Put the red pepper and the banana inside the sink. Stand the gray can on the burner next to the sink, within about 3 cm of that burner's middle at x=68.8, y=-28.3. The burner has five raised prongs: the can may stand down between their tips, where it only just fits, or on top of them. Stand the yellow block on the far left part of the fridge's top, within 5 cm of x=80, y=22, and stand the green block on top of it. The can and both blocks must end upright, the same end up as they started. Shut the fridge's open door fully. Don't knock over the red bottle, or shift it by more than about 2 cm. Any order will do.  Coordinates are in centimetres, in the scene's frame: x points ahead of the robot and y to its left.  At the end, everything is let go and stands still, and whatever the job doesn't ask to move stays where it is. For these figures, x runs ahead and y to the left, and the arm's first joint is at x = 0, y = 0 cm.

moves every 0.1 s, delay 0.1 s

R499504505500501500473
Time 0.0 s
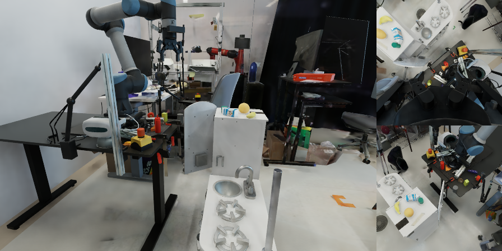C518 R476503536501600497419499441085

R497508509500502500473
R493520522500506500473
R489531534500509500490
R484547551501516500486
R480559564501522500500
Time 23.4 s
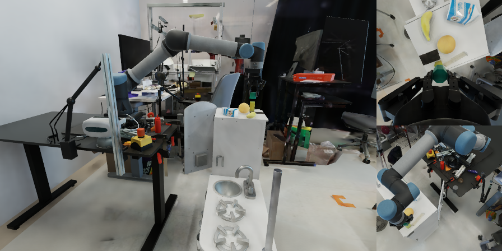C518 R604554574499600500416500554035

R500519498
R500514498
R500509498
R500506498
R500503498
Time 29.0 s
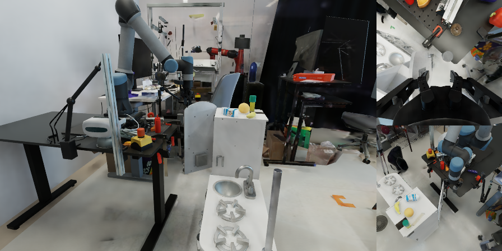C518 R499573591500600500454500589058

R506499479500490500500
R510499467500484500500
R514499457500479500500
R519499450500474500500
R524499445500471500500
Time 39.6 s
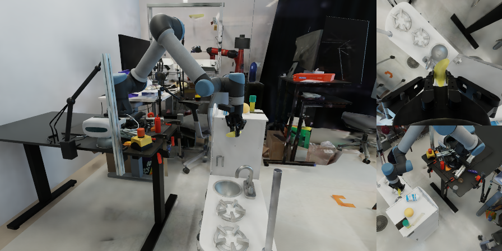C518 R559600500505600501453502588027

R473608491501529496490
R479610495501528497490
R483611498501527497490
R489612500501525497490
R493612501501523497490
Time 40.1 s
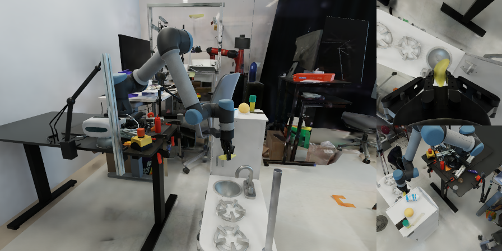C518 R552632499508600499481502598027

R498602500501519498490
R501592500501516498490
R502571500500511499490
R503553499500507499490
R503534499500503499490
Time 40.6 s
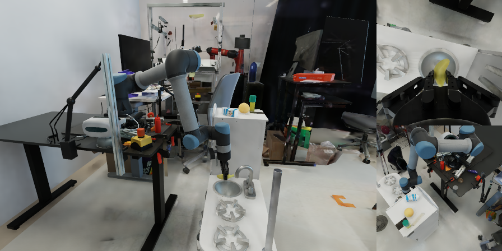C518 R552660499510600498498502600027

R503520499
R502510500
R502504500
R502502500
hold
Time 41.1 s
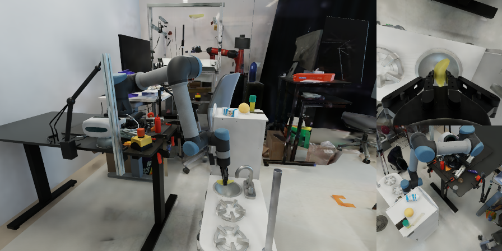C518 R552665499510599498499502600027

hold
hold
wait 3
R503503499
R506507498
R508521497500501501490
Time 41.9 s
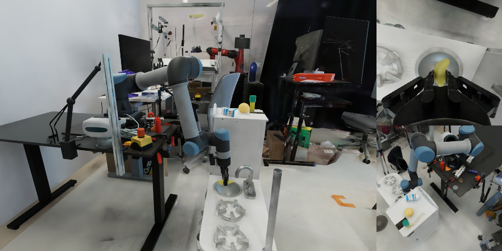C518 R553665498511599498499502600027

R509533497
R508540498
R506544498
R504537499
R502530499
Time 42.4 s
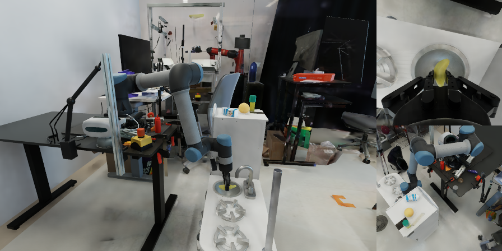C518 R555674498510599498500502600027

R501520500
R500513500
R499507500
R499504500
R499502500
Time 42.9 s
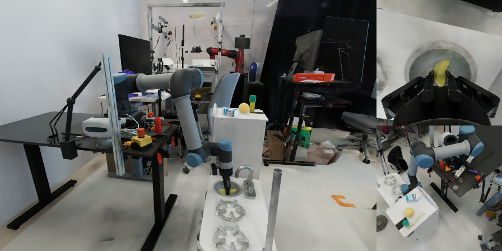C518 R556680498510599498500502600026

hold
hold
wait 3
R500500500500500500540
R500500500500500500540
R500500500500500500540
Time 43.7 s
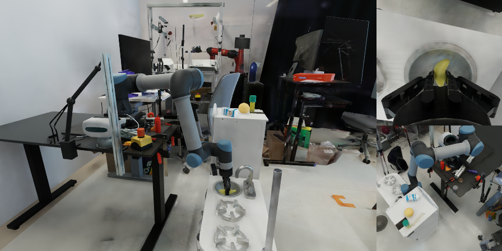C518 R556680497510600498500502600026

R500500500500500500540
R500494500500500500534
R499488500500500500521
R497472501500500500507
R496457501
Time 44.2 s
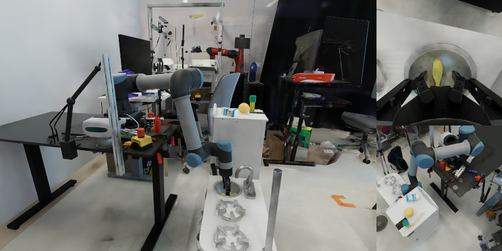C518 R555680498509600498500502600067

R491437503500499500500
R487423505500497500500
R477410510500493500500
R469402515500490500500
R460400521500487500500
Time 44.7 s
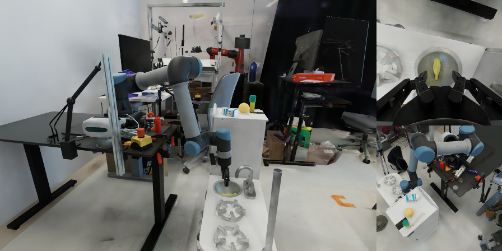C518 R551659500509600499496502600068

R452400526500484500500
R446404532500482500500
R441407537500480501500
R436412542500479501500
R433416546500478501500
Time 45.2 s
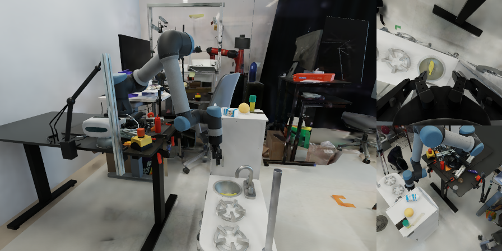C518 R536631509508600500479501598068

R430421550500476501500
R427425554500475500500
R425430557500474500500
R424434560500474501500
R423439563500473501500
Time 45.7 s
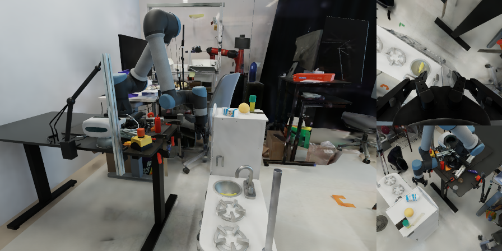C518 R515608526506600502455501589068

R422443566500473501500
R421448568500472501500
R421451570501472501500
R420455572501472501500
R420459574501472501500
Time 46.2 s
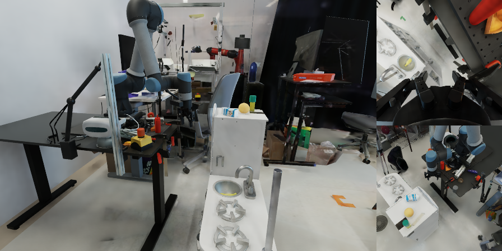C518 R493592546504600504432500573068

R420463576500473501500
R420467578500473501500
R420471580500474501500
R420475581500474501500
R421480582500475501500
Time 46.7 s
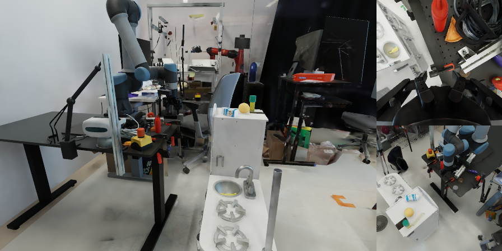C518 R471582571501600505414498551068

R421483583500476501500
R422489584500478501500
R422493585500479501500
R424500585500481501500
R426506585500482501500
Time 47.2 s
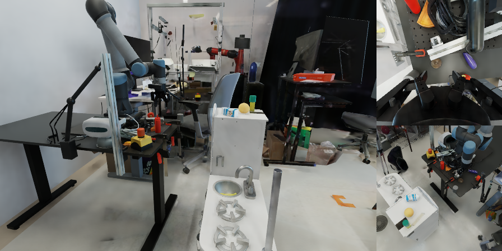C518 R449578597499600505405497530068

R435515577500485501500
R444521568501488500500
R459523551501492500500
R472524536501495500500
R483518522501497500500
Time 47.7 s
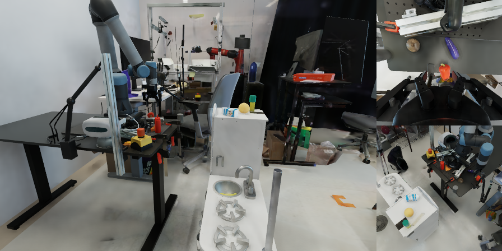C518 R433583618497600505402496517068

R491512512
R496506507
R499503504
R500501502
hold
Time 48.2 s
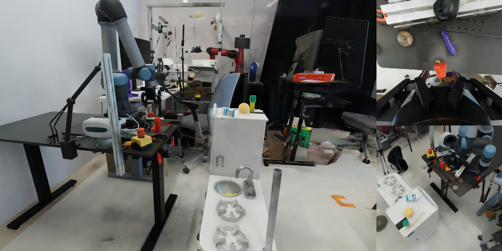C518 R430586621497600505401496515068

hold
hold
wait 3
R499504500
R498509500500498500500
R497522500500496501500
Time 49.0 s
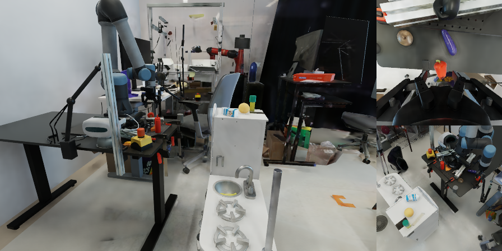C518 R431586621497600506401496515068

R496534501501495502500
R496540501500495502500
R496543501500497501500
R496536501
R497529500
